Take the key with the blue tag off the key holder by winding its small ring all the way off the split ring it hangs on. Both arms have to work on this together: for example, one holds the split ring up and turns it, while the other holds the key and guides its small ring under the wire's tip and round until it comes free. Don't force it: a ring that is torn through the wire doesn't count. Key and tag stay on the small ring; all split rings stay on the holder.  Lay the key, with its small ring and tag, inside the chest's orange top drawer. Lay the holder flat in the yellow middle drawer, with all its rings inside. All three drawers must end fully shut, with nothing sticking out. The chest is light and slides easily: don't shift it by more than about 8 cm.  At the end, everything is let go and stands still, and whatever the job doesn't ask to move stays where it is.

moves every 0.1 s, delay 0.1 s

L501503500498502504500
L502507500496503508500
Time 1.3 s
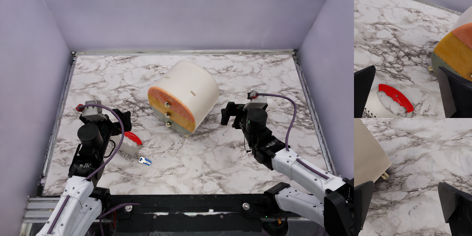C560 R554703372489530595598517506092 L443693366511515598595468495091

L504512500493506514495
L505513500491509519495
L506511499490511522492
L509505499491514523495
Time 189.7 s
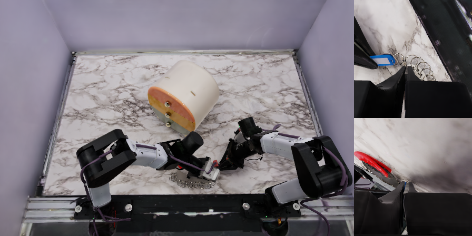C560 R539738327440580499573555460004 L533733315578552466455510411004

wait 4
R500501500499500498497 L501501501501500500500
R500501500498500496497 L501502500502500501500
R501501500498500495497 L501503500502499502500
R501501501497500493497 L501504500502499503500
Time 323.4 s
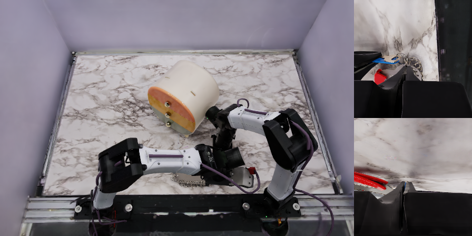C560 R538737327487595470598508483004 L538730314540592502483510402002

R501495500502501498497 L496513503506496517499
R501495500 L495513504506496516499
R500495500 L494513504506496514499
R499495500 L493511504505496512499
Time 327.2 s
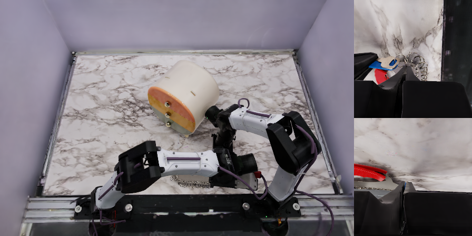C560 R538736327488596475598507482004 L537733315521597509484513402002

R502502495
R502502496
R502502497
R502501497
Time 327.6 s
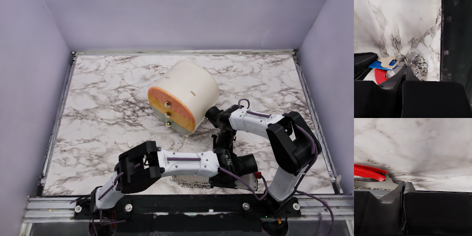C560 R538736326488596474598507482004 L537733314521597509484512402002

R501501498 L501500502
R501501498 L501500502
R501501499 L501500503
L501500503
L501500503
L501500502
L501500502
L501500502
L501500502
L501500502
L501500502
L501500502
L501500502
L501500502
R502501499
R502502499
R502502499
R503503499
R503503499
R503504499
R504504498
R504505499
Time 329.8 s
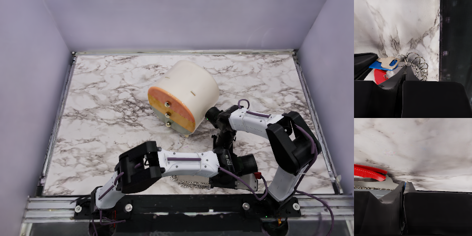C560 R538736326488596474598507482004 L537734314521598508484512402002

R504504499
R503504499 L500498502
R503504499 L500498502
R503504500 L500498502
R504504499 L500498501
R503503499 L500498501
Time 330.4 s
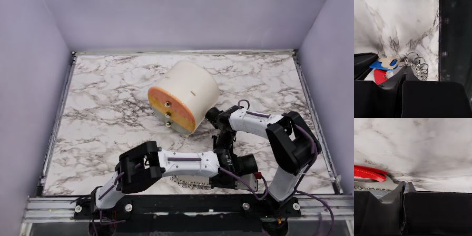C560 R538737326488596474598507482004 L538734314521598508484511402002

R503502499 L499498501
R502501500 L499499502
L499498502
L499498502
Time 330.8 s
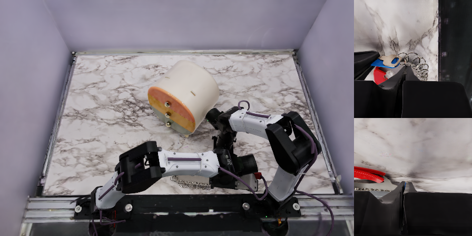C560 R538737325488596473598507482004 L538734314521597507483511402002

L499498502
L499498502
L499498502
hold
R500499500
hold
R500497500
R500497500
R500496499
R500495499
R500494499
R500493499
R500492499
R501491499
R500491500
R500491500
R500491500
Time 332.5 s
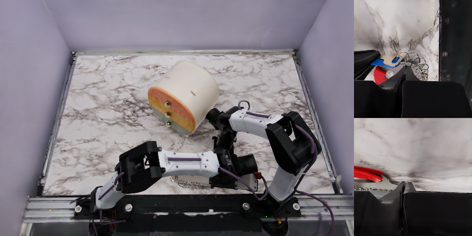C560 R539737325489596473598506482004 L537734314521597508484511402002

R500491501
R499492501
R499492501
R499493502
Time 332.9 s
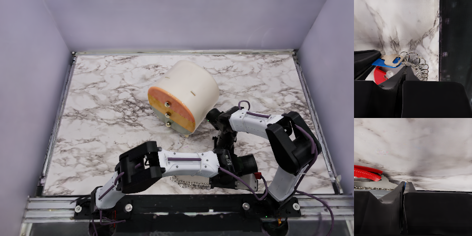C560 R539737325489595472598506482004 L538734314521597508484511402002

R499494503
R499496502
R499497501
R498499501 L499502499
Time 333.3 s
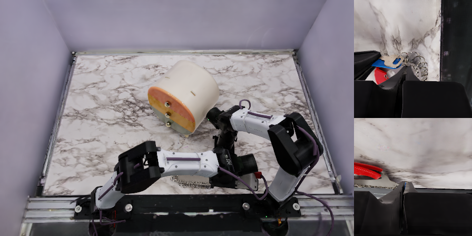C560 R539735325489596473598506482004 L538733314522597509484513402002

L499502499
L499503499
L499503498
L499502498
L499503499
L499503499
L499502499
L499502498
L499502499
L499502499
L499502499
L499502499
L499502499
L499502499
L500502498
R499500501 L500502499
R499501501 L499502499
L499502499
R499502501 L500502499
R499502502 L500502499
R499502502 L500502499
R499503502
R499503502 L500502499
R499503501
R499503501
R499503501
R499503501
R499503501
R499503501
R499502501
hold
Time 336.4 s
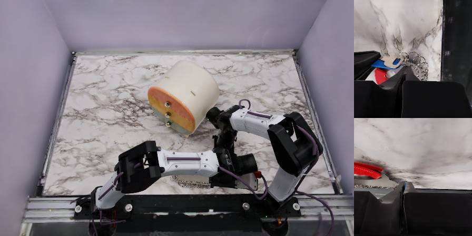C560 R539735325489596473598506482004 L537733315521597509484513402002

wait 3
R500501501
hold
R500502502
R500502502
R501502503
R501502503
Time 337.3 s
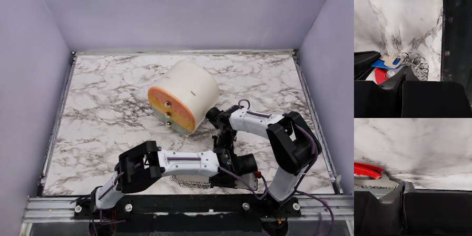C560 R538736325489595472598506483004 L537734315521597509484512402002

R501502504
R501503505
R502503504
R502502504
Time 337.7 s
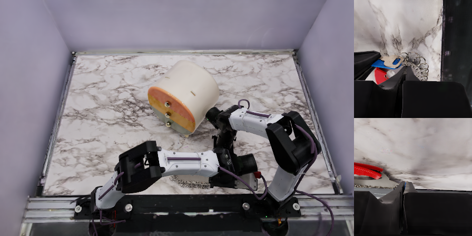C560 R538736325488595472598507483004 L537734315521597509484512402002

R502502504
R502502504
R502502504
R502502504
R502502503
R502502503
R502502502
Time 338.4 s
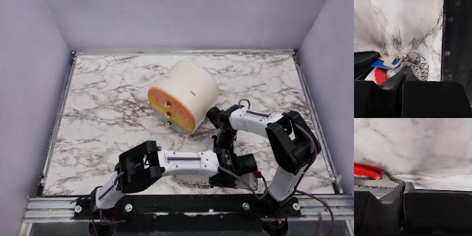C560 R538736326488595472598507482004 L537734315521597509484512402002

R502502501
R502502501
R502501501
R501501501
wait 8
R500501499
R499501499
R499500498
R498500497
R498499496
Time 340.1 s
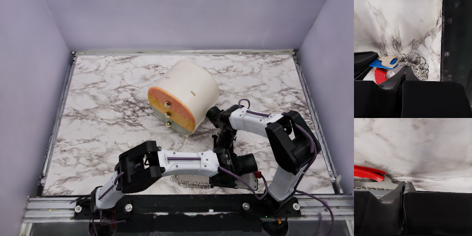C560 R538736326488596473598507482004 L538734315521597508484512402002

R498499496
R498499496
R498499496
R498499496
R498499496
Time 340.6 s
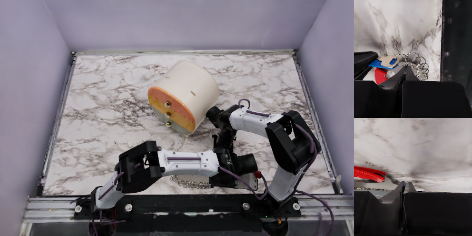C560 R538737327488596473598507482004 L538734315521597508484512402002

R498499496
R498499496
R498499496
R498499496
R499499497
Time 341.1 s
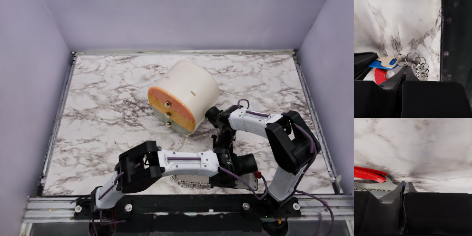C560 R538737327488596474598507482004 L537734314521597508484512402002

R499499497
R500499498 L501499502
R500499498 L501499502
R500499498
L501499502
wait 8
R500500499
R500501499
hold
R499501499
R499502499
R499502499
R499503499
R498503499
R499503499
R498502499
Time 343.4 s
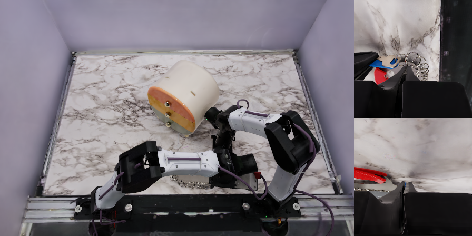C560 R538737326489596473598506482004 L537734314521598508484511402002

R498502500
R498502500
R499502500
hold
hold
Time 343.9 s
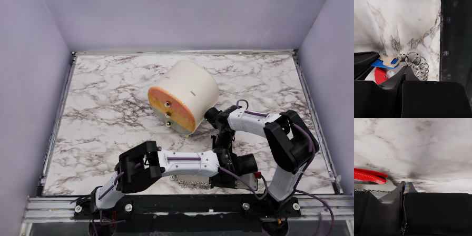C560 R537737326489596473598507482004 L537734314521598508484511402002

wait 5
R501499499
hold
R501498500
R502498501
R502497501
R502497502
R502496502
R502496503
R502496503
R502496503
R502496503
R502496503
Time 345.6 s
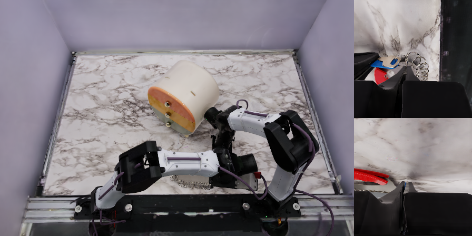C560 R537737327488596474598507482004 L537734314521598508484511402002

R502496502
R502497502
R501498501
hold
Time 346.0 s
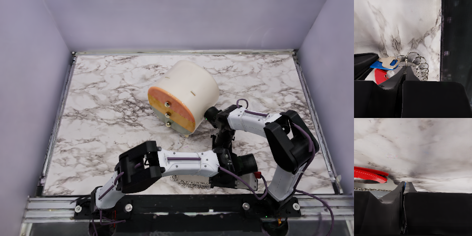C560 R537737327489596473598507482004 L537734314521597508484512402002

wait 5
R500501502 L500500499
R500501502
R500501503 L499500498500500499499
R500501503 L499500497
R500501503 L499500497
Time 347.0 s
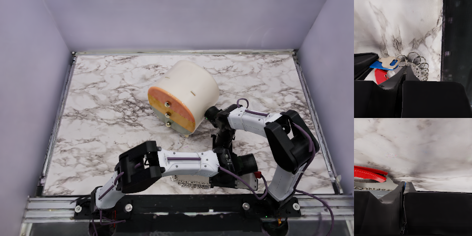C560 R538736327489596473598507482004 L537734315521597509484513402002

R500502503 L498500496
R500502504 L498500495499501498499
R500502504 L498500495
R499502504 L497500495
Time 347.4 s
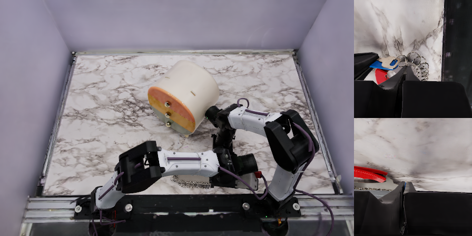C560 R538736327489595472598506482004 L538734315522597510484513402002

R499501504 L497499495
R499501504 L497499495
R499501503 L497500495
R499501503 L497500495
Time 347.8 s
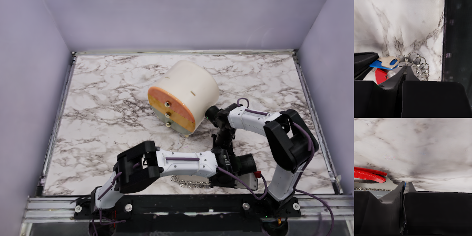C560 R538737327489595472598506482004 L538734315524597510485514402002

R499501503 L497500495
R499501503 L497500495
R499501503 L497501495
R499501503 L498501496
R499501503 L498501496
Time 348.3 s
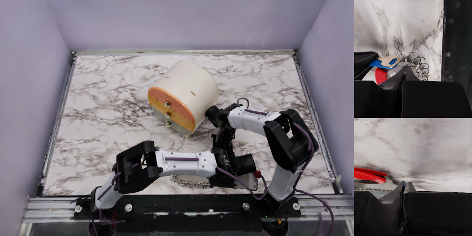C560 R538737327489595472598506482004 L538733315524597510484514402002

R499501503 L498501496
R499501503 L498501497
R499501503 L498501497
R499501503 L498501497
R499501502 L498501497
L499501497
L499501497
L500501497
L500501497
L500501498
L500501498
L500500498
L500501498
L500500498
L500500498
L500500498499500500509
L500500499
hold
L500500500499500499500
L500500501499500498500
L500500502499500497500
L500500502499500497500
L500500502498500497500
L500501502
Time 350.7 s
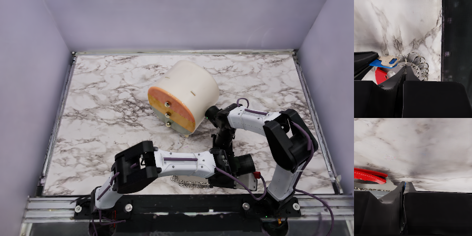C560 R538737327489595472598506482004 L538733315525596510483514402002

L500501502
L500501502
L500501502
L499501502
L499501502
L499501502
L499501502
L499501502
R499500501 L499500502498499497500
R498500501 L499500502498499494500
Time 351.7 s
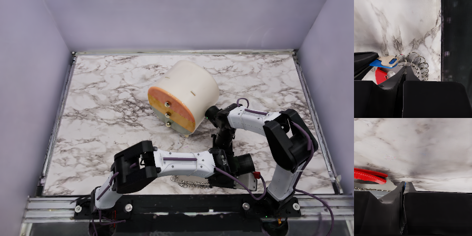C560 R538737327489595472598506482004 L538733314526596509483514402002

R497500501 L499499502498500492500
R497501500501499501497 L500499502497500491500
R496501500 L501499502497500491500
R496501501501500502497 L501499503497500491500
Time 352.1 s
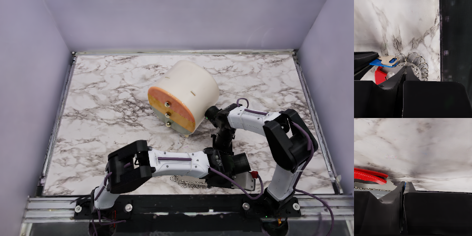C560 R537737327488595471598507482004 L537733314532594508483514402002

R496501501 L502499503498500491500
R496502501 L502498503498500491500
R496502500 L502498502498500491500
R496502500501499501497 L502498502498500491500
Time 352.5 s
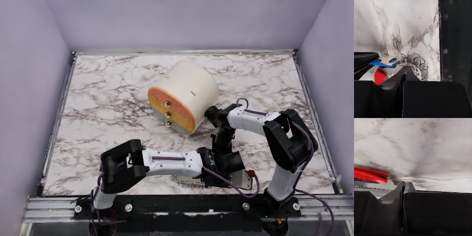C560 R537736327487595471598508482004 L536732314538592506483514402002

R497502500 L502499502498500492500
R498502501 L503499503498500494500
R498502501 L504499503498499496500
R498502501 L504499503498499497500
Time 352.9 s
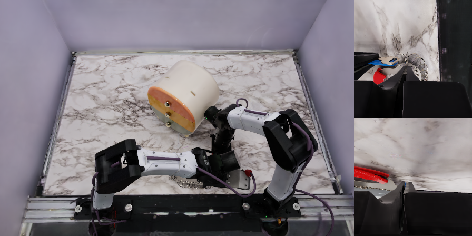C560 R536736327487595471598509482004 L536732314543590505483514402002

R498502501 L504499503499499497500
R498502501 L504499503499499497500
R498502501 L503499503499499497500
R498502501 L503499503499499497500
R498502501 L504499503499499497500
R498503501502500501497 L504499503499499497500
R498503501 L504499503499499496500
R497503501 L504498503498499495500
R497503500502500502497 L504498503498499494500
R497503500 L505497503498500493500
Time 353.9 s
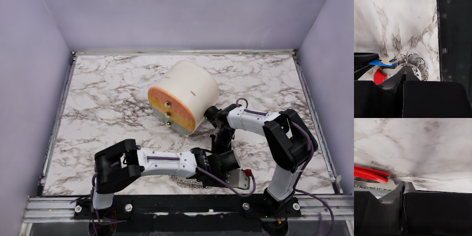C560 R536736327486595471598509483004 L536732314544590505484513402002

R497504500502500503497 L505497503498500493500
R497504499501500503497 L506496502498500492500
R496504498501500503497 L506496502498500492500
R496503498501500503497 L507495502498500492500
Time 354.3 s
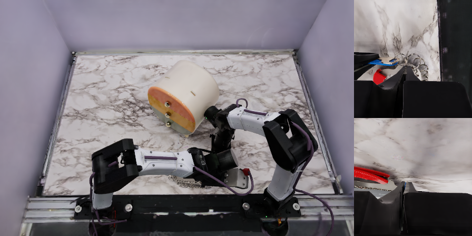C560 R536737327485595472598510482004 L535732314546588504484513402002

R496504497501500503497 L508495502498500491500
R497504498502500503497 L508495502498500492500
R497504498502500503497 L509495503499500492500
R497503499 L509494503499500493500
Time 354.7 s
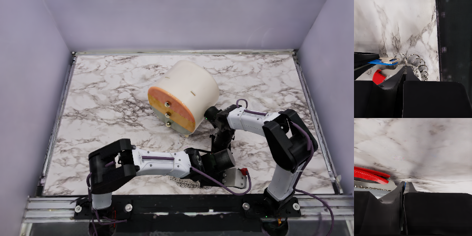C560 R535737327484595471598511482004 L535732314549587503484513402002

R497502499 L509494504499500493500
R497501499 L509493504499500494500
R497501499 L509493504499500494500
R497501500 L509493504500500494500
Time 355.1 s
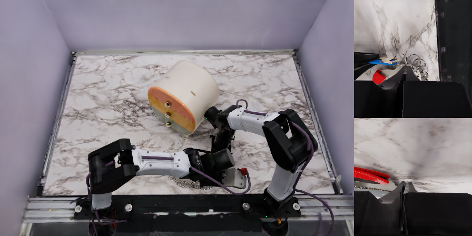C560 R535737327484595472598511482004 L535732314550587502484512402002

R497501499 L509494503500500494500
R498501500 L509494504501500495500
R498500500 L509493504501500495500
R497498501 L508493504502499496500
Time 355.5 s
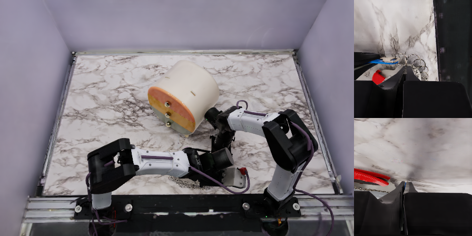C560 R536738326484595472598512482004 L535732314551586501483510402002

R497498501 L508493504502499496500
R497499501 L507494504502499496500
R498499501 L507495504502499496500
R498500501 L507495504502499496500
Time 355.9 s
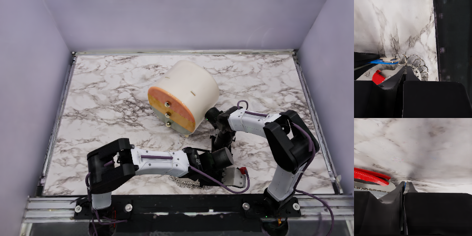C560 R536738326483595473598512482004 L535732314551586500484510402002

R498500501 L507495504502499497500
R498500501 L507495504502499497500
L507495504502499497500
L507495504502499497500
L506495504502499497500
L506495503
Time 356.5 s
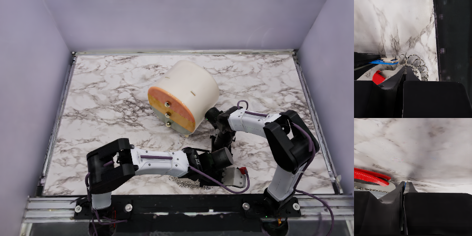C560 R536738326483595473598512482004 L535732314552585501484511402002

R498500501 L505496503
R498500500 L505496503
R498500500 L504496503
R498500500 L503497503
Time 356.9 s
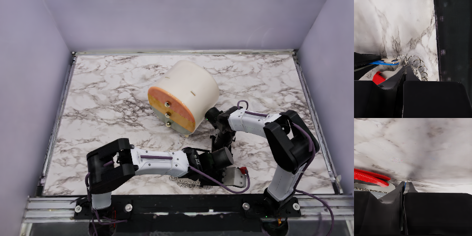C560 R536738327484595473598512483004 L536732314553585501484511402003

R497500500 L503497502
R497500500 L502497502
R497500499 L502498502
R497500499 L502498501
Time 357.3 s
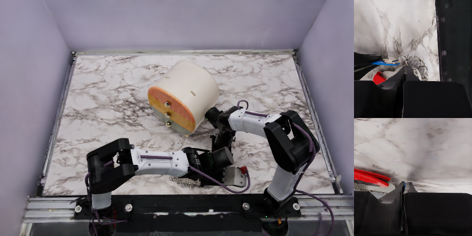C560 R536738327484595474598512483004 L536732314553585502484512402003

R498500499 L502498501
R498500499
R498500498
R498499498
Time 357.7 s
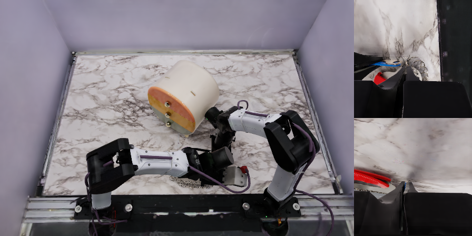C560 R536738327483595475598512483004 L537731315554584502485513402003

R499499498
R499499498
R500499497 L498501499
R501499497 L497502499
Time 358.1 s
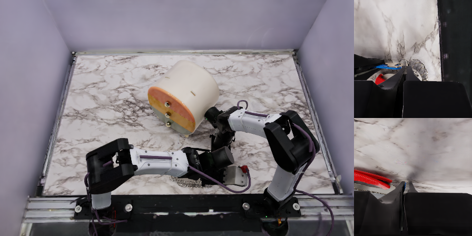C560 R535738328483595475598513483004 L538730315556583503485513402002

R501499497 L496503499499500503500
R502499497 L496503498499500503500
R502499497 L495504498499500503500
R502499497 L494506498499500504500
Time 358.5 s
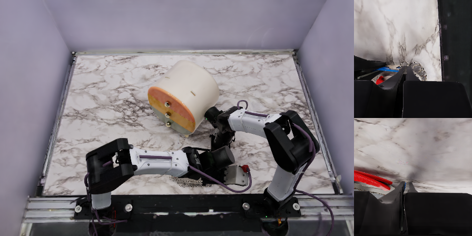C560 R535738328482595475597514482004 L538729315557582503485514402002

R502500497 L493506498499500504500
R502500497 L493506499499500504500
R503500497 L493506499499500503500
R503500498 L494506499499500503500
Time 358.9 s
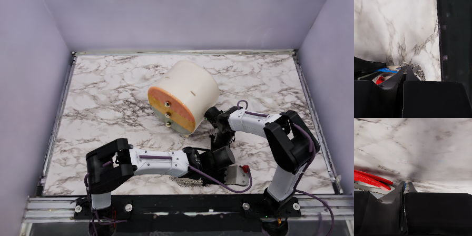C560 R534738327481595475597514482004 L538729315556583503485514402002

R503500498 L494506499499500503500
R503500498 L494506499499500503500
R503500498 L494506499499500503500
R503500498 L494506499499500503500
R503500498 L495506499
R503501499 L495505500
R503501499 L496505500
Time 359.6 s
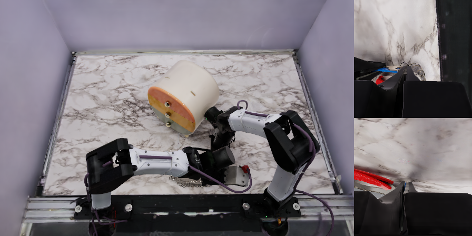C560 R534738327481595475597515482004 L538729314556583502485513402002

R502501500 L496505500
R502501500 L496504501
R502501500 L497504501
R502501500 L497504501
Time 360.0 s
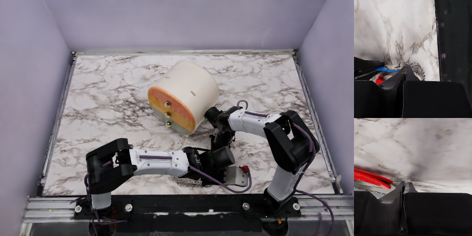C560 R534738327481595474597514482004 L538730314555583502484512402002

R502501500 L498504501
L498503501
L498504501
L498503501
L498503501
L499502501
L499502501
L499502501
L499501502
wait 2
L499501501500500498500
R501500499 L499501501500500497500
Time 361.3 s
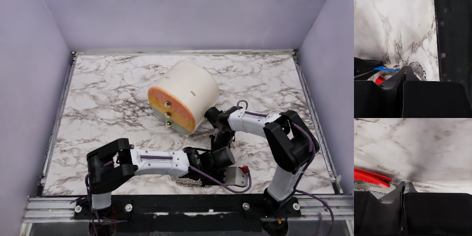C560 R535738327482595474597514482004 L537730314554584501484512402002

R501500498 L499502500500501493500
R501501498 L501499499499501490500
R500502499 L502497498499502487500
R500502497 L501496496497503487500
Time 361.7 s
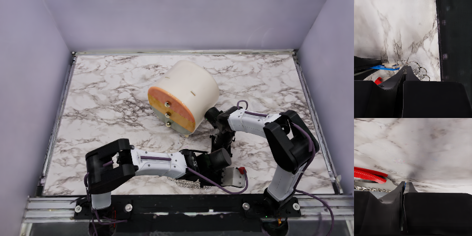C560 R535738327483595474598512482004 L537733314558581502485513402002

R500502497 L501496496497503489500
R500502497 L501497495497503491500
R500502496 L501497495497503492500
R500502496 L501497495497503493500
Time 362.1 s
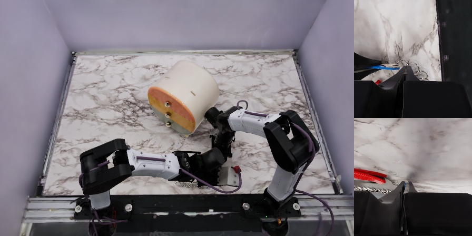C560 R536738327484595475598512483004 L537733315566575501486514402002

R500502496 L500498495497503493500
R500500497 L500498496498503492500
R501500497499500503497 L499499496498502491500
R501499497 L499500497498502491500
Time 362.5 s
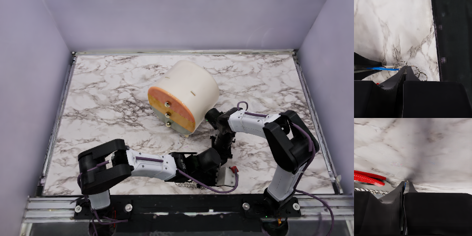C560 R536739327483595474598512483004 L537733314571571498485513402002

R502499498500500503497 L499501498498502492500
R502499498 L499501498497502492500
R503499499 L498503498497501492500
R503499500501500503497 L497504498497501493500
